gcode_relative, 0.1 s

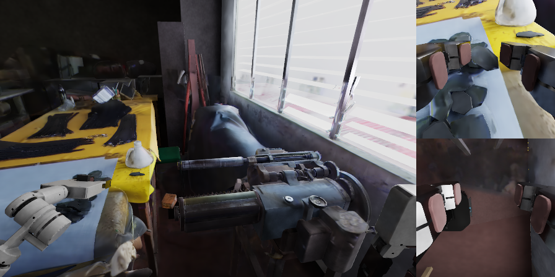R 363 -446 77, 0 0 -100, -5 -100 0, 101. L 837 514 60, 89 12 -45, 5 -99 -15, 51. Base. Head 0 23. Camera 49 0 599, 92 0 -38, 0 -100 -1

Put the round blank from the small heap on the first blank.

T2 G91 G1 X0.0 Y0.0 Z0.0 A0.0 B0.0 C0.0 S49.9
M100 (base) 2.3 0.4 -0.1
